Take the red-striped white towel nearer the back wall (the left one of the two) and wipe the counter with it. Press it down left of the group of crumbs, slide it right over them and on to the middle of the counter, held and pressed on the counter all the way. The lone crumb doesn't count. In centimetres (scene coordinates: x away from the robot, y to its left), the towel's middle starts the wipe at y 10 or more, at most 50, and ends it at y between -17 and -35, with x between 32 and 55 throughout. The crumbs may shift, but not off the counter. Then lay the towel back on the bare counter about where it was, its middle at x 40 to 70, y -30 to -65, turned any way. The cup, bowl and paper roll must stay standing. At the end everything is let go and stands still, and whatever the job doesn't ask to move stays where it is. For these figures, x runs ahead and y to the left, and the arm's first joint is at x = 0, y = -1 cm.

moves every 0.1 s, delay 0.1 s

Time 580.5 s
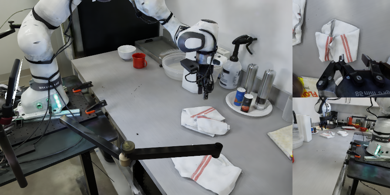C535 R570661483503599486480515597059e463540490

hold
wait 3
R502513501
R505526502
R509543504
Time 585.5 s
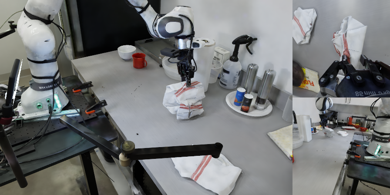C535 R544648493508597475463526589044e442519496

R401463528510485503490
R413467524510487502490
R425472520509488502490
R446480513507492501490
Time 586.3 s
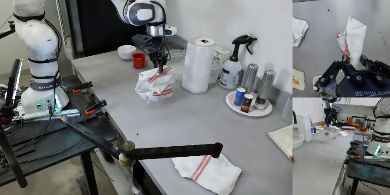C535 R517637501507599486450516585044e420505483

R487497504502498499490
R489496504
R492496503
R496496501
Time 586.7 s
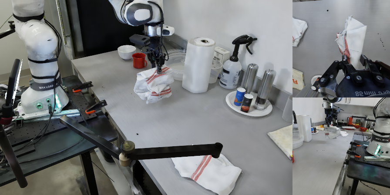C535 R515637501507599487448515584044e418504482

R499498500
hold
R502501499
R502502499
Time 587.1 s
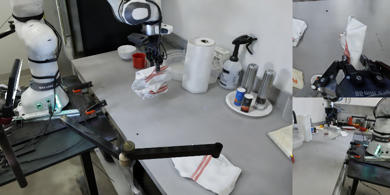C535 R513636502508599488448515584044e416503481

R502502499
R502502499
R502502499
R502502499
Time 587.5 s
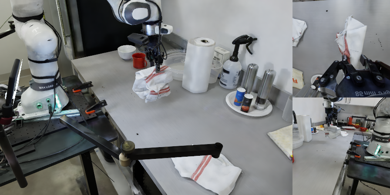C535 R513636502508599488448515584044e416503481

R502502499
R502502499
R502502499
R502502499
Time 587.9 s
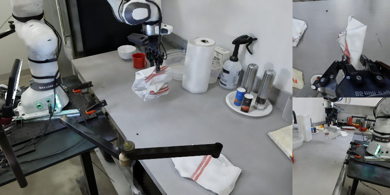C535 R513636502508599488448515584044e416503481

R503501500
R503500500
R494499512
R485499524
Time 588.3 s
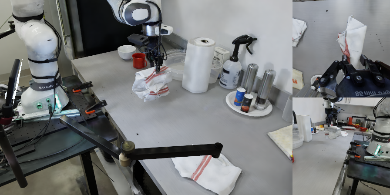C535 R513637502508599487448515584044e417503481

R469499545
R455500561
R443499571
R436497574
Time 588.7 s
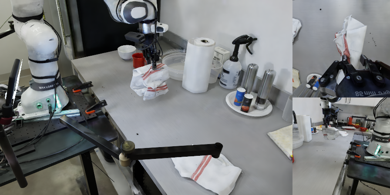C535 R508638514509599487447516584044e416503483

R434494572
R433493569
R434494566
R435495565
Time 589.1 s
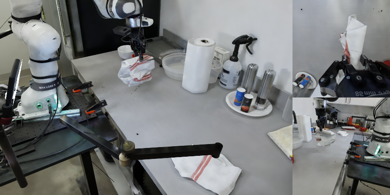C535 R491639539509599489447515583044e412503487

R439503561499502502490
R444511559499502502490
R451524556498503503490
R457534556498503503490
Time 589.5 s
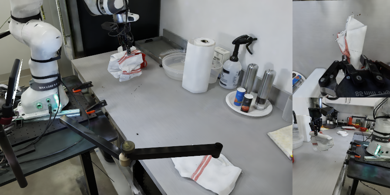C535 R472641561510599489446515583044e411504494

R462542557498503503490
R464547559499503502490
R465549560499503502490
R466549561499503502490
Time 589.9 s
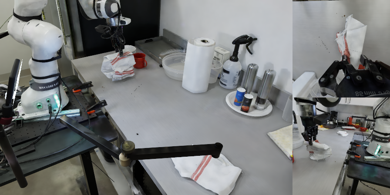C535 R462651574509599488446515583044e413508505

R466549561499503501490
R467548562
R467547560
R468546559
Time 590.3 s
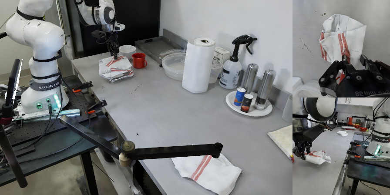C535 R451664591508599488447515583044e416517520

R474539550
R479533542
R486526531
R490522523
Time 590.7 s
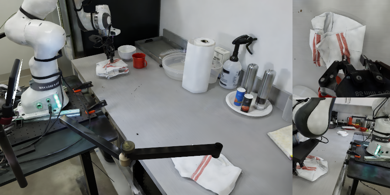C535 R443676605508599487447515583044e416528532

R493520517
R493519513
R494513509
R495508507
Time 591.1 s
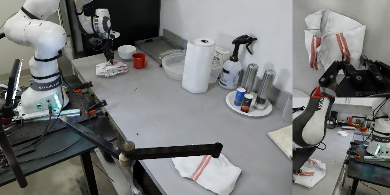C535 R442682609508599487447515583044e417533537

R496503505
R496501504
R496500503
R496500503
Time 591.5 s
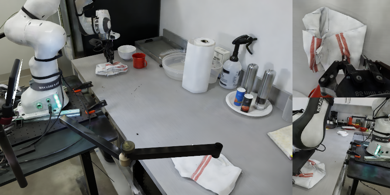C535 R441683609508599487447515583044e417535538

R496500503
R497500501
hold
hold
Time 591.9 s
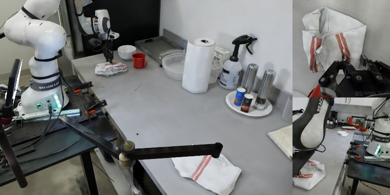C535 R440683611508599487448515584044e416535538

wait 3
R500504495
R500509491
R505509483
R510509474
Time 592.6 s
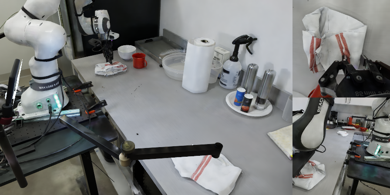C535 R440684610508599487448515584044e416535538

R520507458
R529506443
R537507428
R540507419
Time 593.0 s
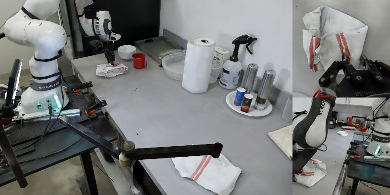C535 R445684605508599488450515585043e418533537

R539507415499497501490
R536507414499497502490
R533507415498497502490
R531507415498497502490
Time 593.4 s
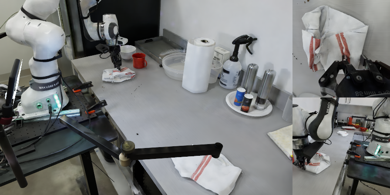C535 R458684588509599489451514586043e423528530

R530507416498497502490
R530507417498497502490
R529507418498497502490
R529507418498497502490
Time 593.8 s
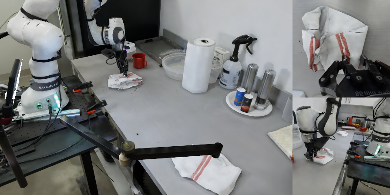C535 R469684570509599488451515586043e428525524

R528507419499497502490
R528507419499497502490
R527507420499497503490
R527507420499497503490
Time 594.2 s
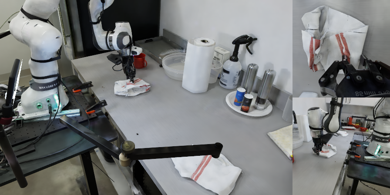C535 R480684551510599488451515586043e433523517

R527507421499497503490
R526507422499497502490
R525507424499497502490
R525507425499497502490
